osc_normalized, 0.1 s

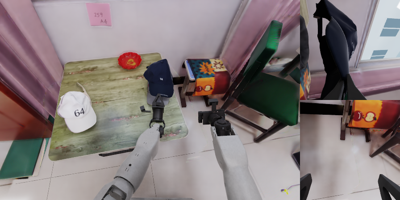R 590 -284 105, 78 -8 -62, 2 -99 14, 89. L 680 -2 139, 97 -7 24, -23 10 97, 4. Base. Camera 159 61 842, 57 -1 -82, 0 -100 2

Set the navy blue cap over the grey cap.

[0.000, 0.000, 0.000, 0.000, 0.000, 0.000, -0.98, -0.016, -0.058, -0.052, -0.025, 0.010, -0.009, 1.00, 0.000, 0.000, 0.000]
